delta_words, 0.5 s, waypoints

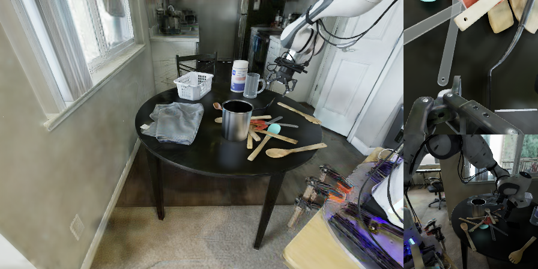R 401 400 1002, -30 95 -4, -79 -23 57, 88. Camera 549, 1 56 83, 100 -2 0

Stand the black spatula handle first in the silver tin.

R right 14 down 2 away 14 tipnear 2 tipleft 5
